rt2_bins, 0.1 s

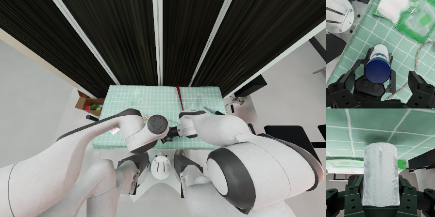R 280 11 59, -22 88 -41, -97 -25 0, 43. L 277 19 219, 1 1 -100, 84 55 1, 75. Camera 216 -4 860, 35 1 -94, 6 -100 1

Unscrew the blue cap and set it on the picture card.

0 128 128 128 128 128 128 247 128 128 128 128 128 128 31
